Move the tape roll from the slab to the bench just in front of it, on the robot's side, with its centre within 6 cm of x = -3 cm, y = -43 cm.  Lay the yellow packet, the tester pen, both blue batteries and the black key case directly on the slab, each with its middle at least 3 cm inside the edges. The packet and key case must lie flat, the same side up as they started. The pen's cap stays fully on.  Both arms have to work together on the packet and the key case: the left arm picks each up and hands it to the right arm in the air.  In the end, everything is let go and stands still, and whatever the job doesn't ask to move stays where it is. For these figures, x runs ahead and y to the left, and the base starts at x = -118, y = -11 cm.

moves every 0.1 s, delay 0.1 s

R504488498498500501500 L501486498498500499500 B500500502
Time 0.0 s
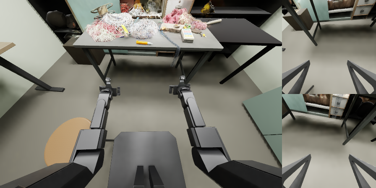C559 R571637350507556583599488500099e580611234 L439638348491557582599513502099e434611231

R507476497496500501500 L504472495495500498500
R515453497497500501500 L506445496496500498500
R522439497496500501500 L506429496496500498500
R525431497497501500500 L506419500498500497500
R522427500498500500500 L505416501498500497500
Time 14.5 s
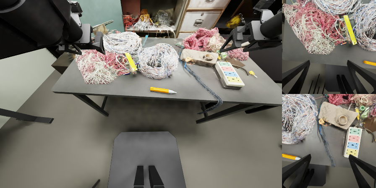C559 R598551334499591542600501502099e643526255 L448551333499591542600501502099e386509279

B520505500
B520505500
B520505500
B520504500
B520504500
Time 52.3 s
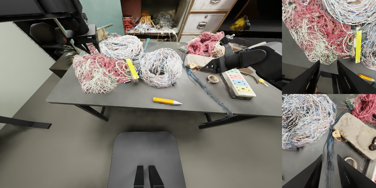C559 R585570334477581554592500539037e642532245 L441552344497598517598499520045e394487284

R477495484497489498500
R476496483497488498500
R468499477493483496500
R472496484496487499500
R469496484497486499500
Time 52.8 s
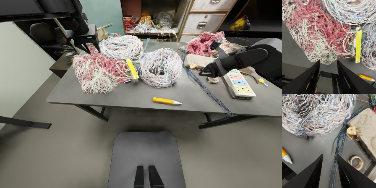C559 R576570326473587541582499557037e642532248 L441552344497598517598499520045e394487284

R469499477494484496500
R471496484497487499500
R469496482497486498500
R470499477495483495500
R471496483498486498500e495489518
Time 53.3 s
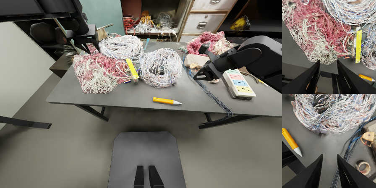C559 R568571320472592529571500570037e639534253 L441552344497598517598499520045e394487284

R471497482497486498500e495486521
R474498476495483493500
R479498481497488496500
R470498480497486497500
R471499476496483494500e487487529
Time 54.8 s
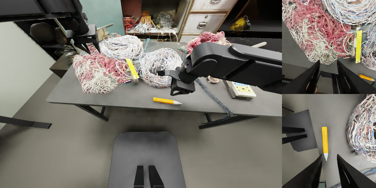C559 R534574299484599503522501598037e620527286 L441552344497598517598499520045e394487284

R494505489499496499500
R496508489e495487507
R497508490e495483507
R500504492500498498500
R498504491
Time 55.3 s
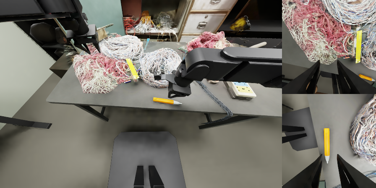C559 R532577298486599503520500598037e617521290 L441552344497598517598499520045e394487284

R497505490499497500500e494484507
R498503491499497500500e496484505
R503497494500497498500
R500497493
R500498492
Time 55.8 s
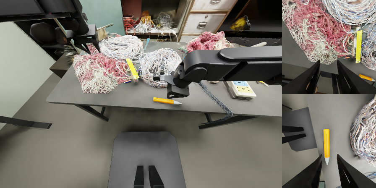C559 R531578298486599504520499598037e616518292 L441552344497598517598499520045e394487284

R500499492
R500499494
R501500497
R501500498
hold
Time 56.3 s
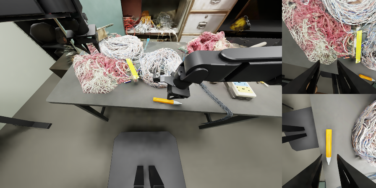C559 R531578296485599503518500598037e616518292 L441552344497598517598499520045e394487284

hold
hold
hold
R499508499
R498516498500501499500
R498523499e491503508
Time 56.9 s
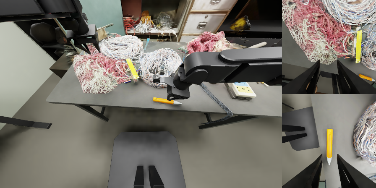C559 R531579295486599502518500598037e615518292 L441552344497598517598499520045e394487284

R495526499e488503510
R498523502
R499519506
R500518507
R499517505
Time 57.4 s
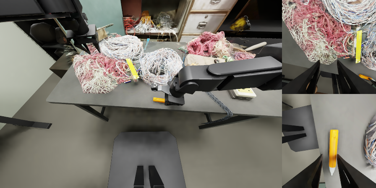C559 R530588293485599502517501599037e613520294 L441552344497598517598499520045e394487284

R499509506e493499505
R499505506e494496505
R500502507501501499495
R498499509501501499495
R498500508501501499490
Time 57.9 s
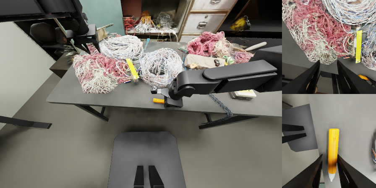C559 R530593292486599500517502598034e612522295 L441552344497598517598499520045e394487284

R498500508501501500490
R499500506501501500490
R500499504501501500490
R500499502501500500490
R500499502500500500495
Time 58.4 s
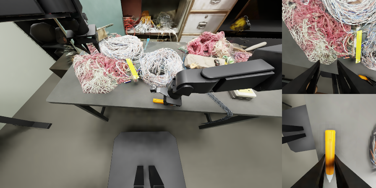C559 R530593294486599501518502598021e611521295 L441552344497598517598499520045e394487284

R500499502500500500495
R500492501501500500495
R499486499500500500505
R498473498
R498463499
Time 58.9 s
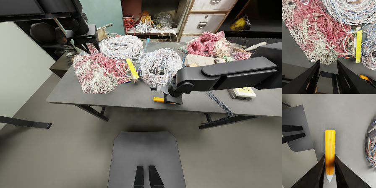C559 R531590295488599501520501598021e611519295 L441552344497598517598499520045e394487284

R497464497
R499471496e502474498
R500484493e501482499
R503493495
R502501491
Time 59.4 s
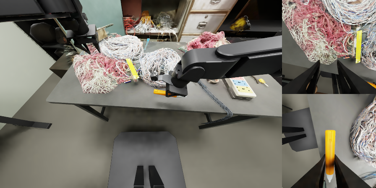C559 R529577298486599504520499598021e612509295 L441552344497598517598499520045e394487284

R502502490
R502502490
R502502491
R501502493
R501501496
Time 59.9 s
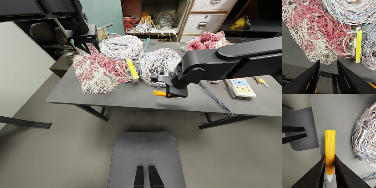C559 R529577296486599503519500598021e612510295 L441552344497598517598499520045e394487284

R501500498
hold
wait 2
R509493508500502500500
R516486516500504500500
R524482529502512500500
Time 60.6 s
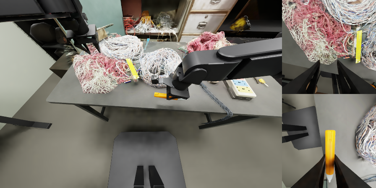C559 R531577294487599499517503598021e613509294 L441552344497598517598499520045e394487284

R524479538504517500500e518476481
R519484532503514500500e512479486
R522489532503515499500
R525493532501520500500
R520495525502515500500
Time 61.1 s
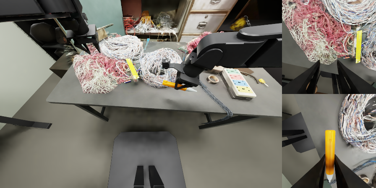C559 R540571305487599503538502592021e620502287 L441552344497598517598499520045e394487284

R520496526502514500500
R522496530502517500500e505490492
R519496527502515500500e504489493
R523495528502514498500
R524497529501517499500
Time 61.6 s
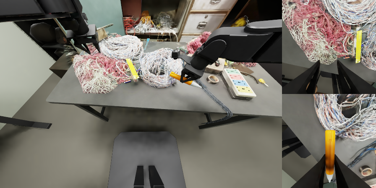C559 R549570313488599506557502582021e624500283 L441552344497598517598499520045e394487284

R521498526502514499500
R522497526502515500500
R524496529501518500500
R521496525502514500500
R523496527502515500500
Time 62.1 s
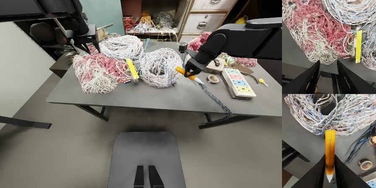C559 R558571323491599508576502565021e626500281 L441552344497598517598499520045e394487284

R525496530502518500500
R521495526502514500500e500493499
R522494526502514500500e500493499
R527494529502518499500
R521495525502514500500
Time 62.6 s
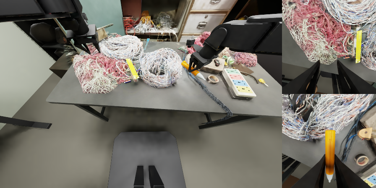C559 R566571332493599510589501546021e626499280 L441552344497598517598499520045e395487285

R521496526502514500500 L512504505499499500509
R524496529501518500500 L524508511498498500509
R519494526502513500500 L523508510498500500505
R515494522502510500500 L524512511496498499500
R514495521502511500500 L524514514495494498500
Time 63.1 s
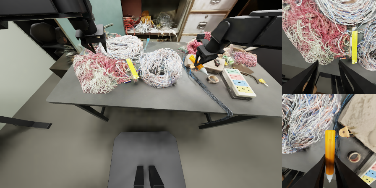C559 R577571341497599512597500524021e626499280 L448553346496599516598501520053e401487290

R517496525502514500500 L534516519495495498500
R509496520501509500500 L527512513496497499500
R507496520501508500500 L523512513496495499500
R510495522501511500500 L526513515495494498500e528516520
R514496525502513500500 L535518517494494498500e536519523
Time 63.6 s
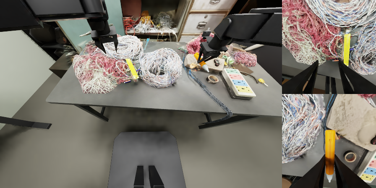C559 R584571348499599512600500507021e625499281 L460557353497599510596500527053e412490299

R509496520502509501500 L526515513496496498500
R509496520501509501500 L523514513496495498500
R512496522501511500500 L523517514495494498500
R514495527502513500500 L532523515494494498500
R508495519501509500500 L524518509496496498500
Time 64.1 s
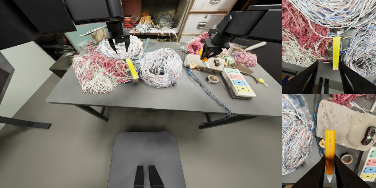C559 R591571355502599513599500488021e623500284 L473563359498600504594500533053e425496306

R513496522501512500500 L513518507497497499500
R519496529501516500500 L507522506498497499500
R514496525502512500500 L507520503498498499500
R513504524502510500500 L507514498
R516512524501510501500 L503504500
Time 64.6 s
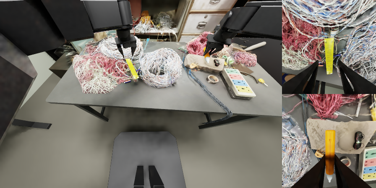C559 R598571363505599512595499470021e619501288 L478570362499600501594500535053e433501310

R518516525501510500500 L502503501
R512516518501506500500 L502503501
R505517512501503501500 L502503501
R499516508 L502503500
R496513506 L502503499
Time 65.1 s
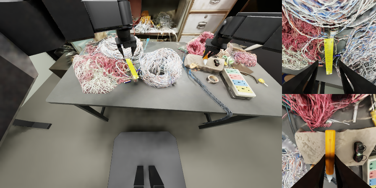C559 R605580369506599512592499460021e615507293 L478570362500600501594500535053e433502310

R495503507 L501502499
R495497507
R496496507502500500517
R496496507502500500517
R495496506501500501511
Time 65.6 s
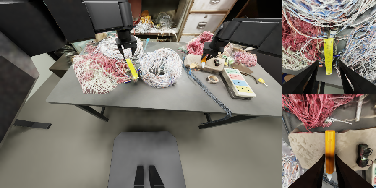C559 R605584370506599512592499460031e614509294 L479571362500600501594500535053e434502310

R495496506
R497497505
R498498502
R500489501
R500479501
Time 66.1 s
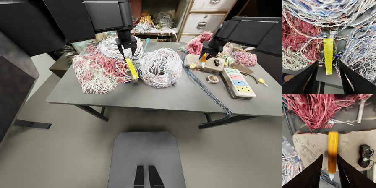C559 R604583371505599512592500460037e613508294 L479571362500600501594500535053e434502310

R501473501
R502472502
R502479499
R501486497
R502489497
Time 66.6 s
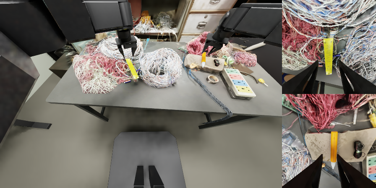C559 R603573372503599512591502459037e613504294 L479571362500600500594500535053e434502310

R504492498
R505493497
R505492497
R505491497
R505490498
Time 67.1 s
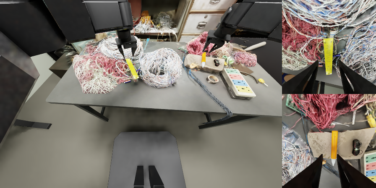C559 R602569372503599512592502460037e613502293 L479571362500600500594500535053e434502310

R505491497
R506495497
R506497497e501492498
R506499496e501493498
R504498496
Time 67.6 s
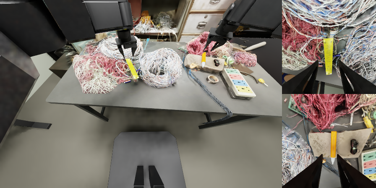C559 R603567372504599513591501459037e613500293 L479571362500600500594500535053e434502310

R503499497
R503500497
R503500497
R504499498
R503498499
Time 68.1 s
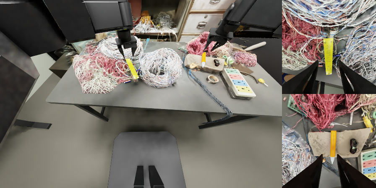C559 R603567371505599512592501460037e613499293 L479571362500600500594500535053e434502310

R502499499
hold
hold
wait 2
L500508500
L500516499
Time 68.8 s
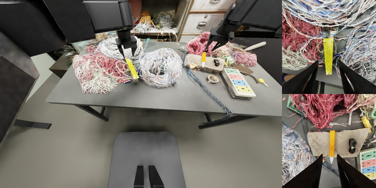C559 R603567371505599512592501460037e614499293 L479571362500600500594500535053e434502310

L500523498499499501500
L500523499
L501519501
L500517500
L499513501
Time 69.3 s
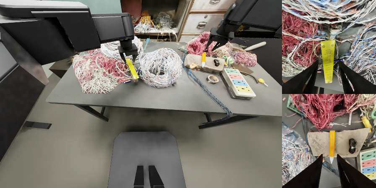C559 R603567371505599512592501460037e614499293 L479582361500600499593500536053e435509311

L499510501
L499504503
L500501503
L500498503502500501495
L499498502501500501495
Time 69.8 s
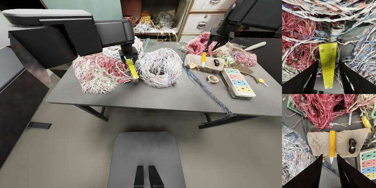C559 R603567371505599512592501460037e614499293 L479586361500600499593500536052e435513311

L499499501501501500490
L499499502501501501490
L499499500500500501490
L499499500501500500490
L500499500501500500490
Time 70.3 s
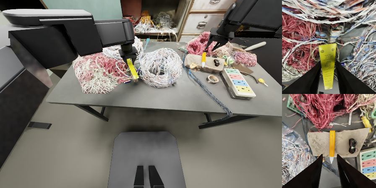C559 R603567371505599512592501460037e614499293 L479585362500600500593500536034e435513311

L500500499500500500490
L499500500500500500490
L499500500500500500490
L499500500500500500490
L499500500500500500495
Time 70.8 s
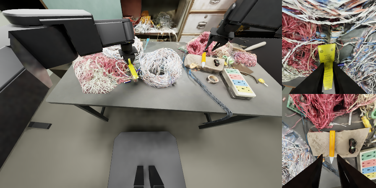C559 R603567371505599512592501460037e614499293 L479585362500600500593500536020e435513311

L500500500500500500495
L500493500500500500495
L500486500500500500505
L500472501
L501459502
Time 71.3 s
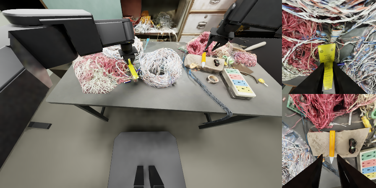C559 R603567371505599512592501460037e614499293 L479584361500600498593501537019e435512311

L500456505
L498463504
L497481501
L498490500
L498493500
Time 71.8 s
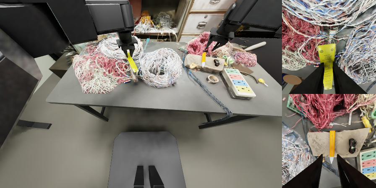C559 R603567371505599512592501460037e614499293 L480572362500600500593500536019e435503310

L499493500
L498493500
L499493500
L499493501
L500495501
L500497500
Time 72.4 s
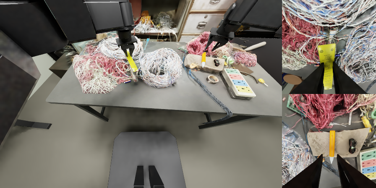C559 R603567371505599512592501460037e614499293 L479571362500600501593500536019e434502310

hold
hold
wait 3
R488497496502498499517 L500492504501500501500
R475495491505495498517 L501485508502500502500
R463493487506491498510 L504482515504500503500
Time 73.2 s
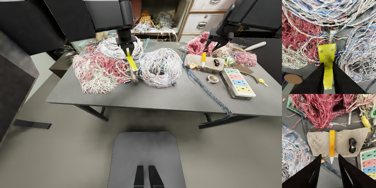C559 R602567370507599514592500460048e614499292 L479569362499600500593501536019e435501310

R458491487506490498500 L507485520505500503500
R458489488507490499500 L508490521505500503500
R471490493505493500500 L503493516504499502500
R473490492505493500500 L501496514503498501500
R471489492507494499500 L501498514502499502500
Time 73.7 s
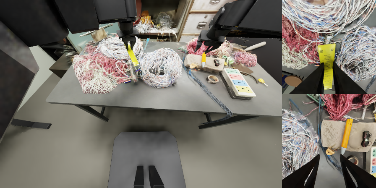C559 R587566364507597522596500471053e617498290 L481564367497600505594502535019e440497311

R461489487508491499500 L503500514502499502500
R469491492506492499500e500505501 L504499511503499502500
R468492491505492500500e498507503 L502499507
R465495490505494500500 L501499505
R456496485506491499500 L502500504
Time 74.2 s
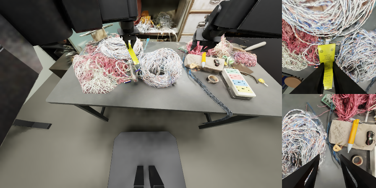C559 R575561360508594534598500478053e617499289 L481564371495600506594502535019e443497311

R466495491505492500500 L501500504
R460495491504490501500 L502499504
R461494491506492500500 L502500502
R453493487507490500500 L502501501
R460495490505491500500
